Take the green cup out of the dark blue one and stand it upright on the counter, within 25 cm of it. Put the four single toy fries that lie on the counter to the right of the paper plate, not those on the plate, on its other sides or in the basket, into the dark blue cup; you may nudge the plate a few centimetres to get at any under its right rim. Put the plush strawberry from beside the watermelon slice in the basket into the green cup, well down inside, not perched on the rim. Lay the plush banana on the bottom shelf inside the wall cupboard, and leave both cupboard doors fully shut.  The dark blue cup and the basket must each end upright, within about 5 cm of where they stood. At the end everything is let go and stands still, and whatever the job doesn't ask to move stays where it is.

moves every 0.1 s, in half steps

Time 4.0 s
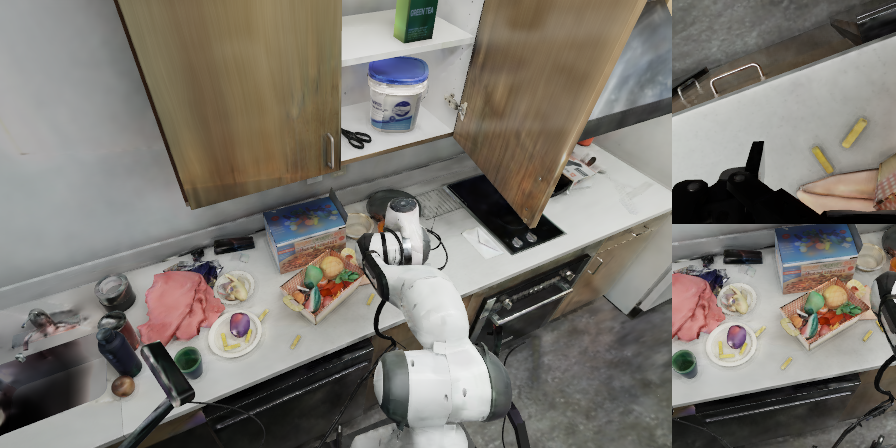C545 R550754442507600506400507494088e546662320

R473504494498502501500
R445506487496504501500
R420510483493508503500
R407512478491510504500
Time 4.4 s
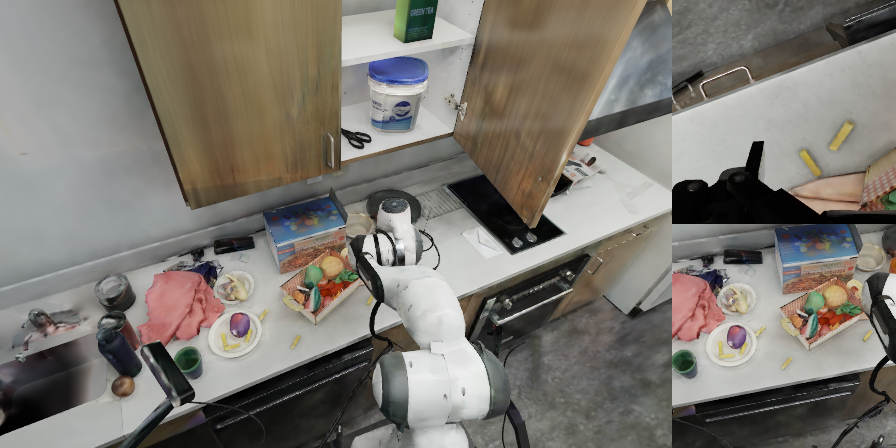C545 R543755441507600505400507495088e545662320

R405512478491510504500
R407512476489512504500
R409512477489512504500
R409510477489512504500
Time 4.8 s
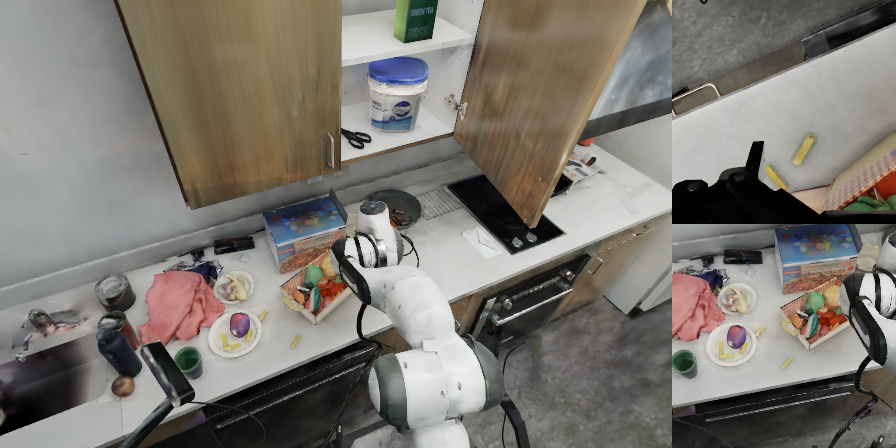C545 R529758437505600501400505499088e543662321

R410508479489512504500
R410508481489512504500
R410506483489512504500
R407506484489512504500
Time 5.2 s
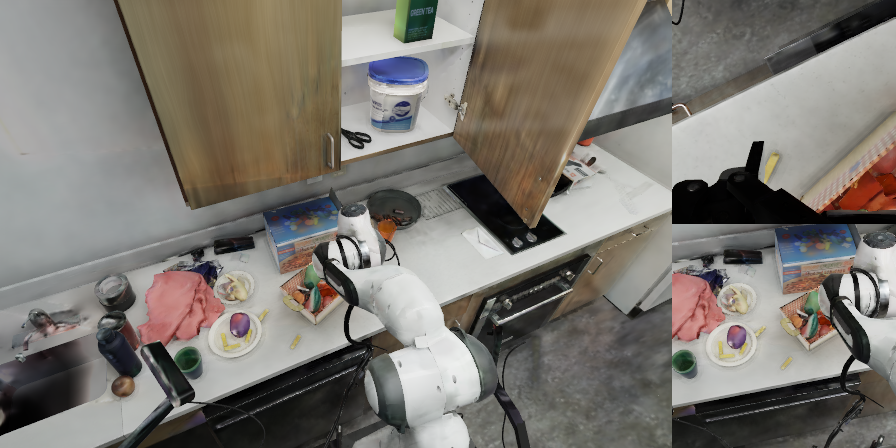C545 R515760434504600497400504503088e541662323

R407506484489512504500
R407506484489512504500
R407506484489512504500
R407506484489512504500
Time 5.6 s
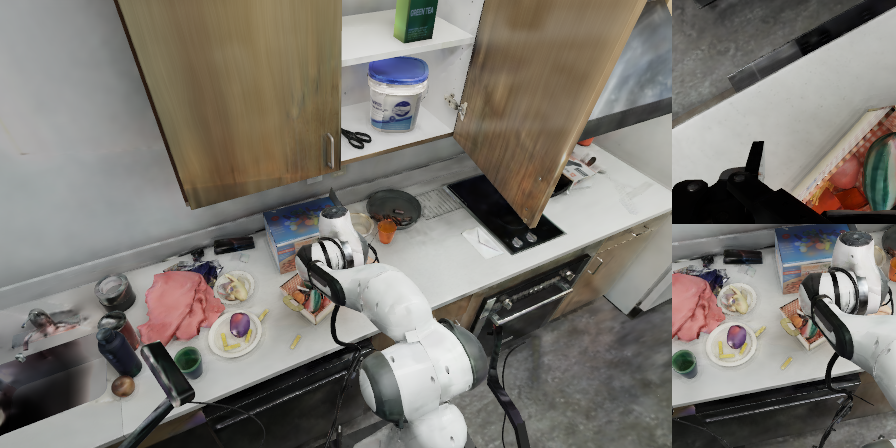C545 R501762431502600493400502507088e539662327

R407506484489512504500
R405506484487512503500
R405506484487512503500
R405506484487512503500
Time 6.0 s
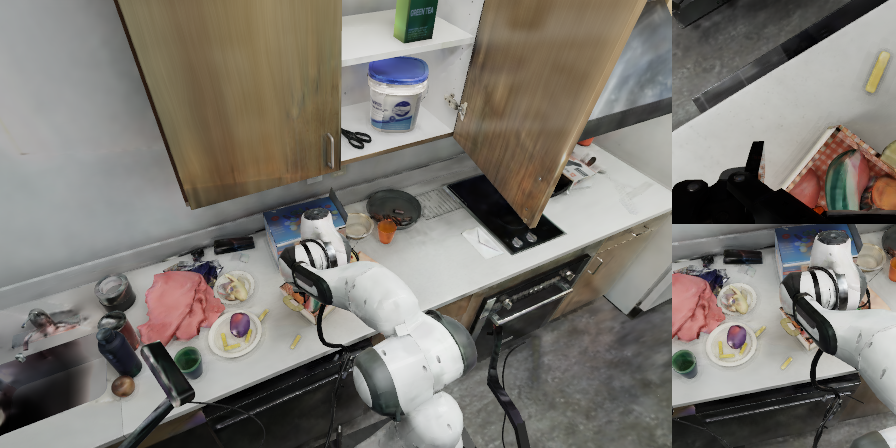C545 R488764428500599489401501511088e536663331

R405506484487512503500
R405506484487512503500
R405506484487512501500
R405506484487512501500
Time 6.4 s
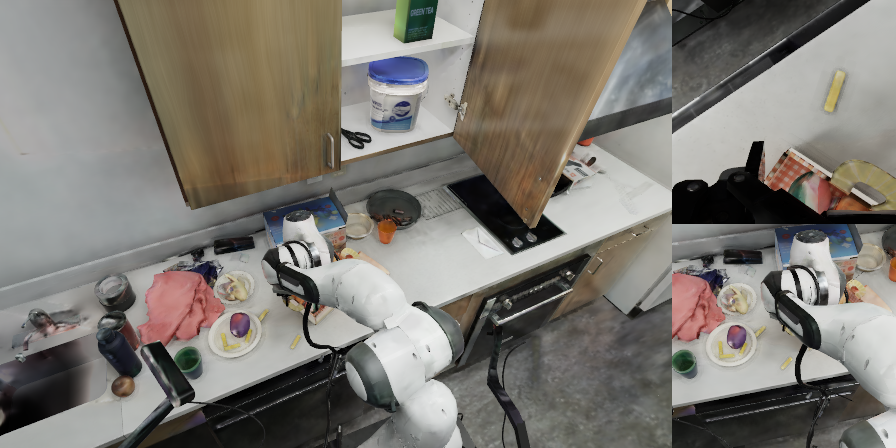C545 R474766425498599485401500516088e532664335

R403506483487512501500
R403506483487512503500
R403506485487512503500
R405506486487510503500
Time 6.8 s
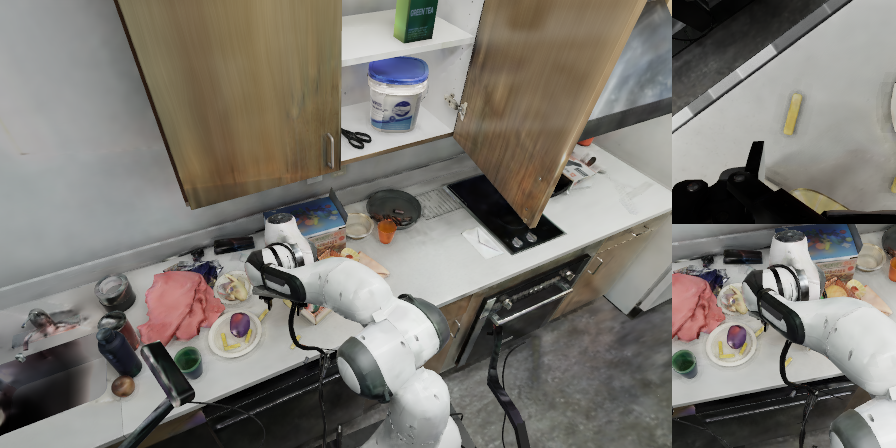C545 R460768422496598481402500520088e528666340

R403506485487510503500
R403506483487512503500
R403506483487512501500
R403506483487512501500
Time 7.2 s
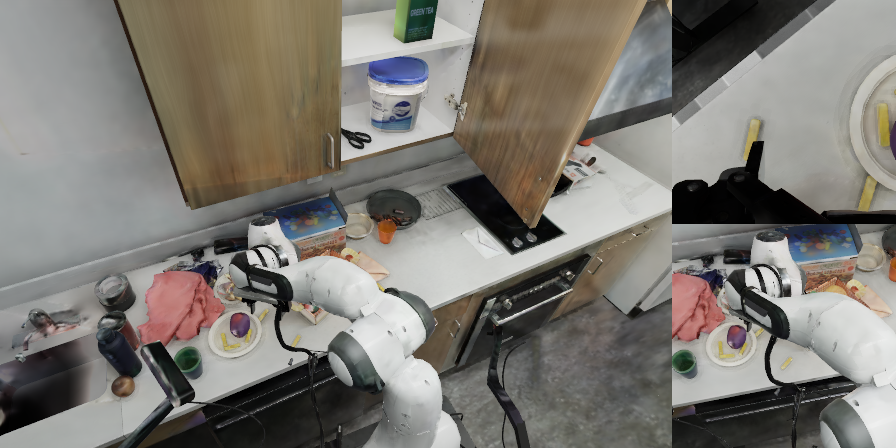C545 R447770419493597478403499524088e523669345

R401506483487512501500
R401506483487512503500
R401506483487510503500
R401504483485510503500
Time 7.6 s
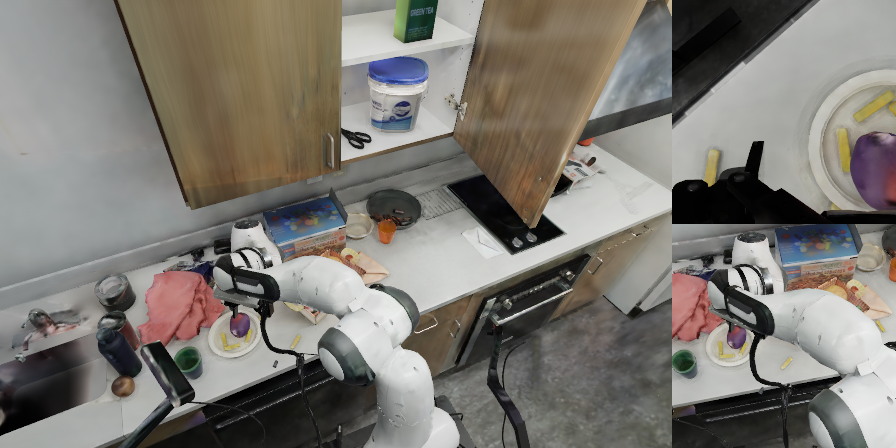C545 R433772416491596474404498528088e518672350

R401504485485512501500
R401504485485512501500
R401506485487512501500
R399506484487510503500
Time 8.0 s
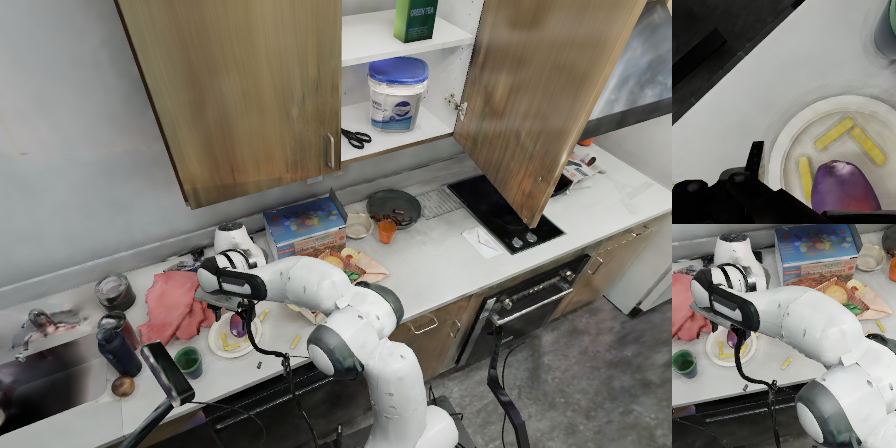C545 R421774413489595471405499532088e513676355

R399506482487510501500
R401506483487510501500
R427502489490508500500
R433502488490506500500
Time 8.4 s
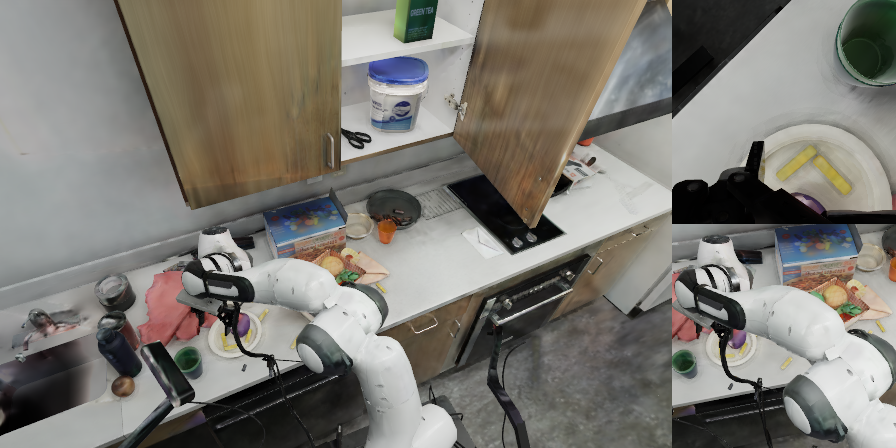C545 R408776411487594468406499535088e507682359

R439500488489506502500
R442500486491508502500
R455498489492506500500
R462498487492506500500
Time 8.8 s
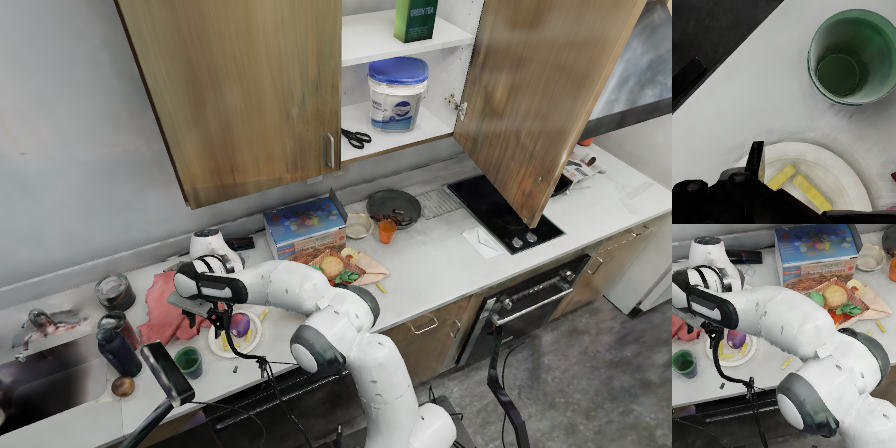C545 R400778409485593466407499537088e503686361

R467498484492506500500
R471498483492504500500
R473498483494504501500
R475498484494504501500
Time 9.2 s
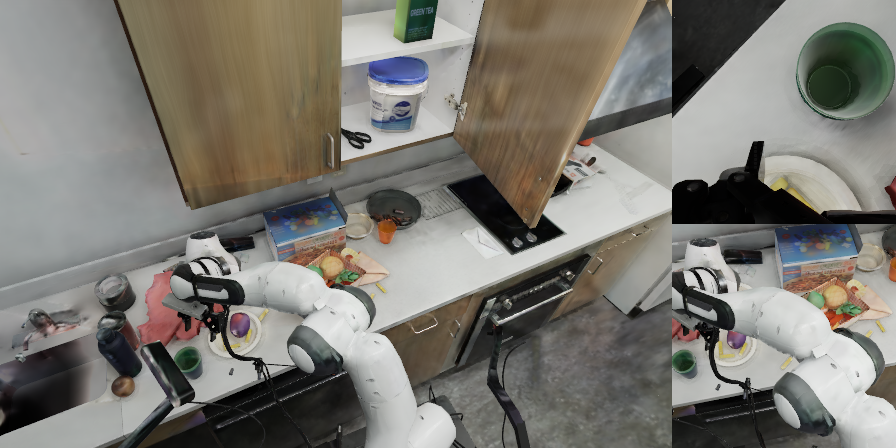C545 R397779407485592465407499538088e501687361

R475498486494506501500
R475498486496506501500
R476498488496506501500
R479496493
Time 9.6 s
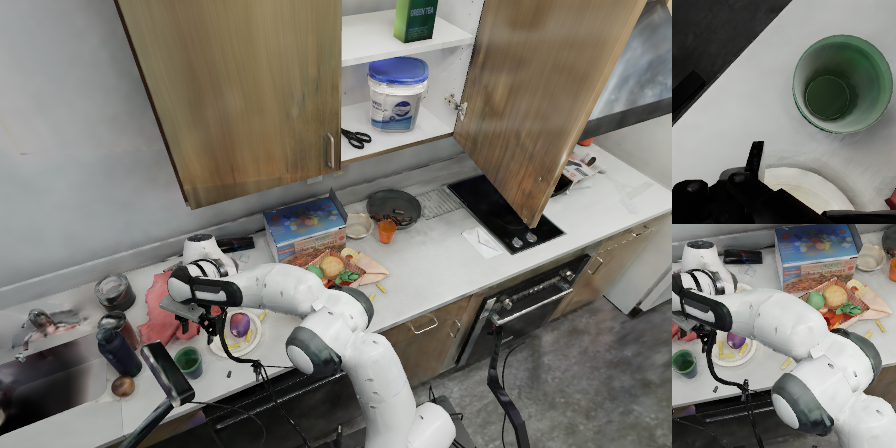C545 R396780405485592464408500539088e500688361

R482494498
R484494500
R485494501
R485494501
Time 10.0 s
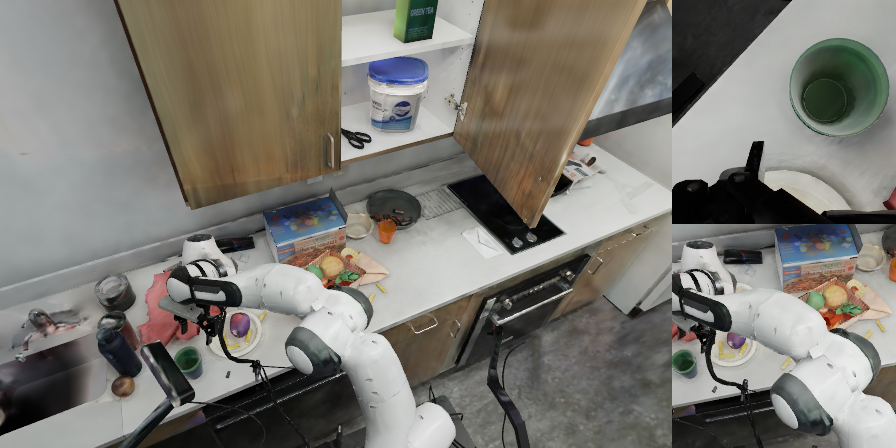C545 R394779405484592463408500540088e500688361

R488496499
R492498498
R496498499
hold
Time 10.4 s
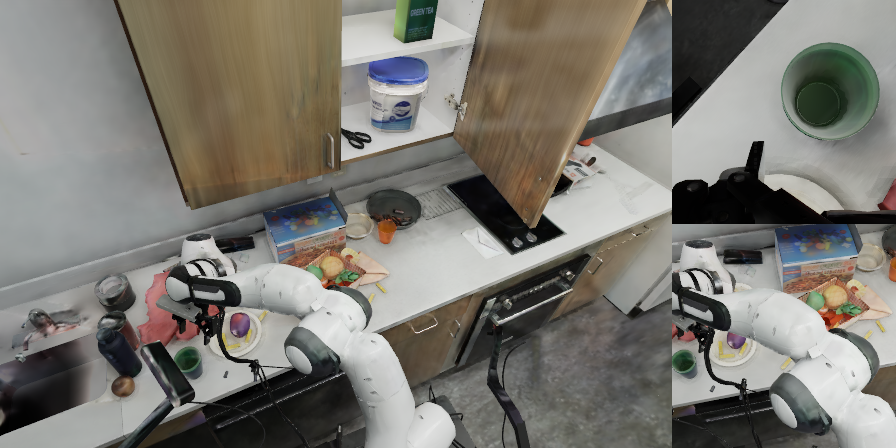C545 R393779405483591463409500541088e499689362

hold
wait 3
R497524493
R491548488
R483562475
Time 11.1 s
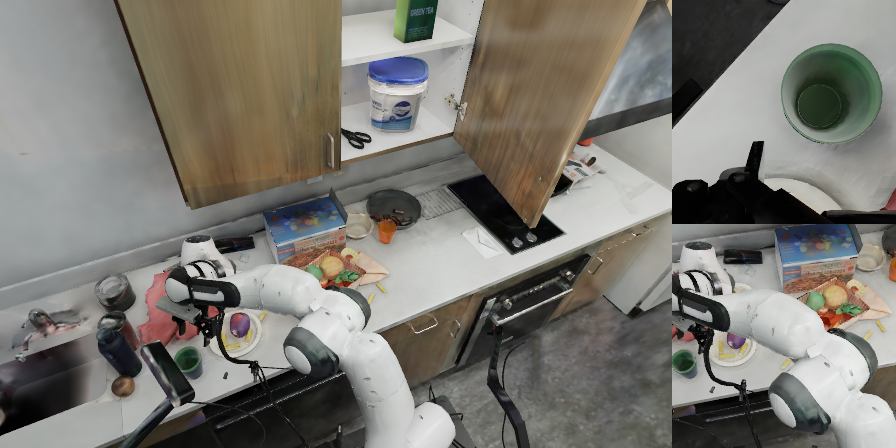C545 R392782404484591462409501540088e498690362

R480566473
R481554475502500500500
R486536474
R487522476
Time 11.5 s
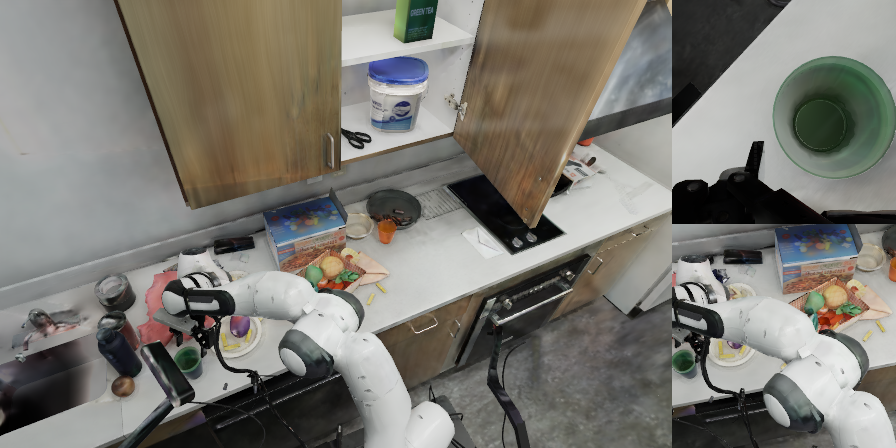C545 R390789400485591461408502540088e496692363

R491514477
R495510485
R497508487
R499506487
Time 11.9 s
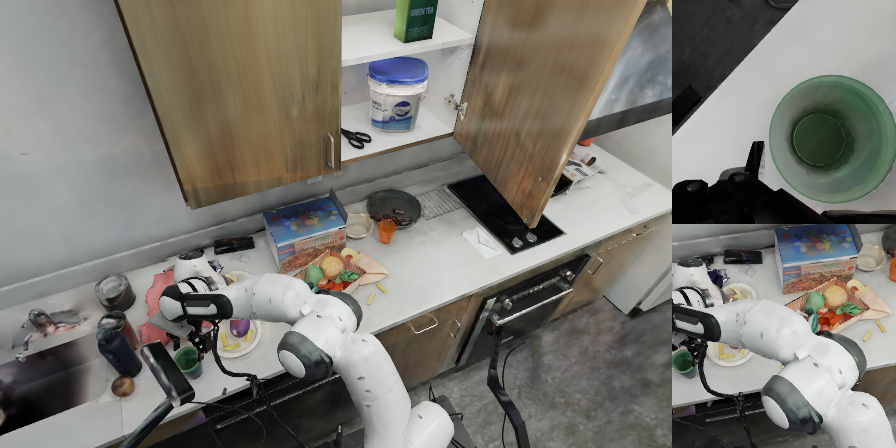C545 R388791397485591461408502540088e495693362

R498506483
R498506481
R499506479
R499504485
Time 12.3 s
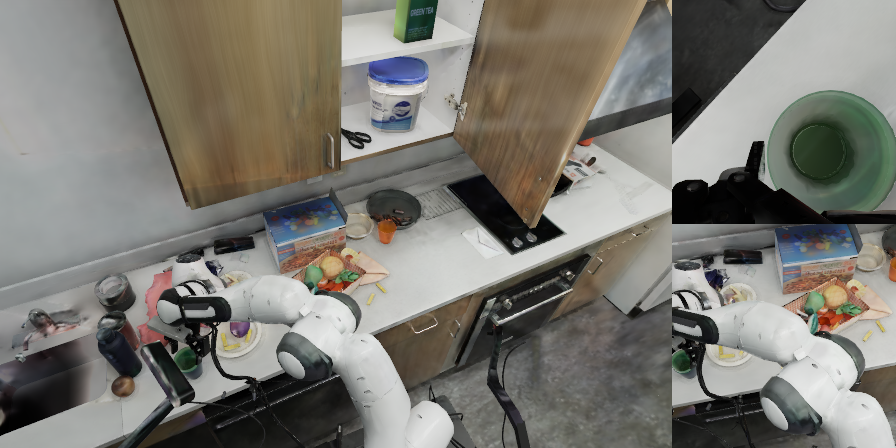C545 R387791394485591461408502540088e494693361

R504502491
R505500495
R507500497
R507500497
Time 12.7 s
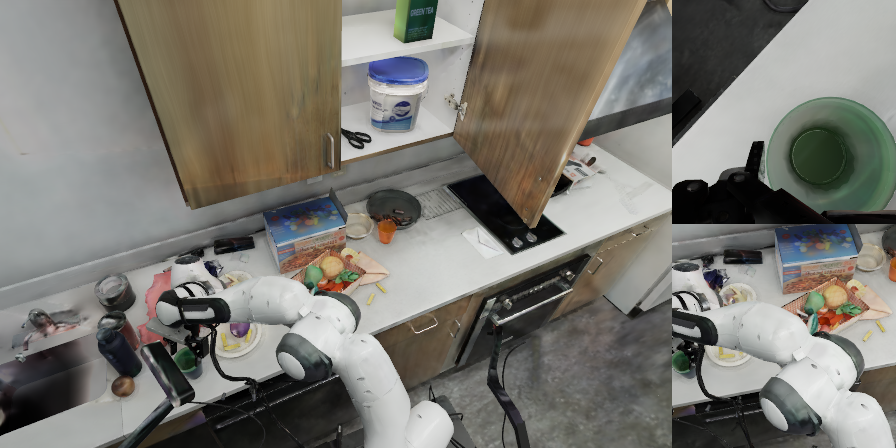C545 R386792394485591461408501540088e494692361

R507500497
R509498498
R509494496
R507494497
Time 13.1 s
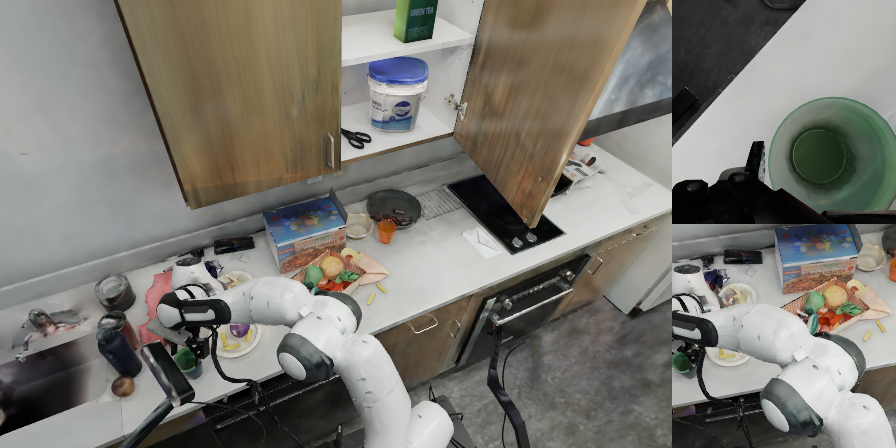C545 R387792393484591463409500540088e495691360

R506496499
hold
hold
R499502504
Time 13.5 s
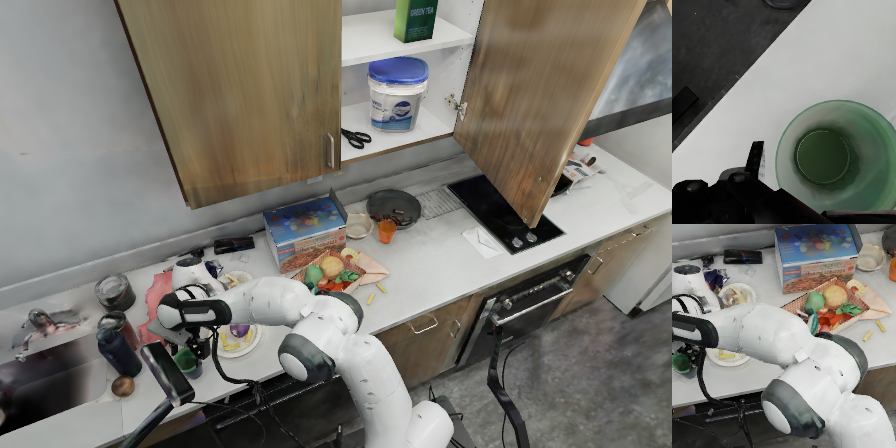C545 R387791393484592463409500540088e495690360

R499502504
R499502504
R499502504
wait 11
R496498501
R496498501
R496498501
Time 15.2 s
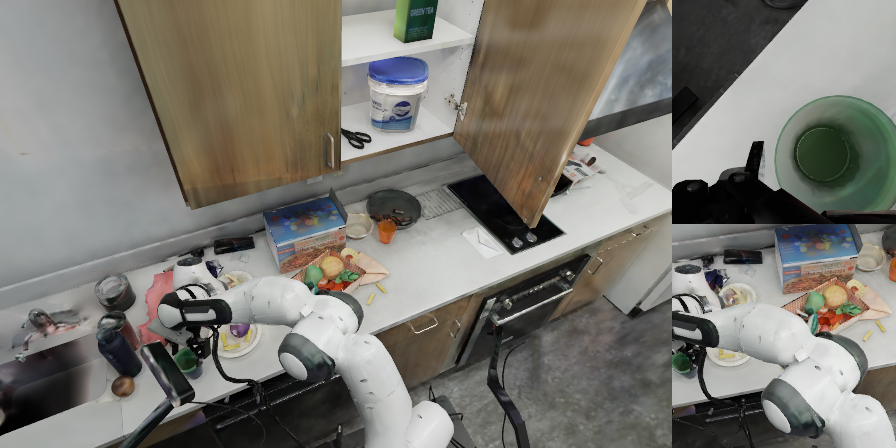C545 R387792393484591463409500541088e495691360

hold
hold
hold
hold
hold
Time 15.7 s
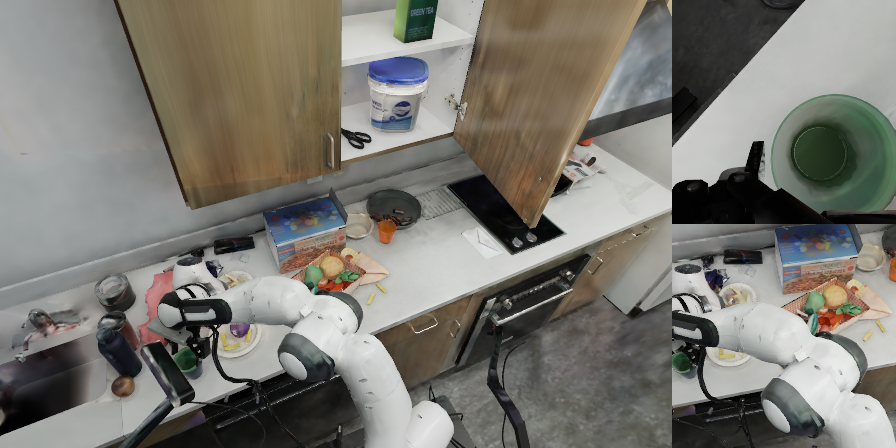C545 R387792394483591463409500541088e495691360

R501500496500498500460
R501500496500498500460
R502500499500498500460
R502500499500500498460
